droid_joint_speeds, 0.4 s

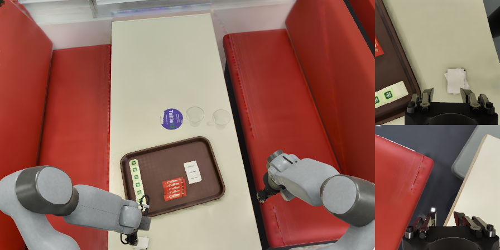R joints 72 67 -146 102 -54 34 10, 431 -280 95, 0 0 -100, -55 84 0, 35. L joints -70 -70 139 -128 -73 22 6, 286 206 71, 2 -2 -100, -99 10 -3, 54. Camera 61 -6 1308, 50 3 -87, 4 -100 -1

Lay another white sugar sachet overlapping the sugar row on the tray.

[0.00, 0.00, 0.00, 0.00, 0.00, 0.00, 0.00, 0.60, 0.01, -0.01, 0.08, -0.06, 0.03, -0.03, -0.08, 0.39]
